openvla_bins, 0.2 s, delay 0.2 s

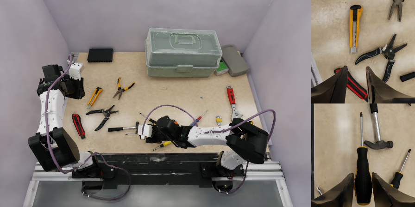R -37 154 943, -79 10 61, 5 -98 22, 27. L -368 -53 928, 16 -17 97, 97 23 -12, 30. Camera 972, 0 -48 -88

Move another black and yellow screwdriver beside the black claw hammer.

126 132 128 129 126 126 0 128 128 128 128 128 128 82
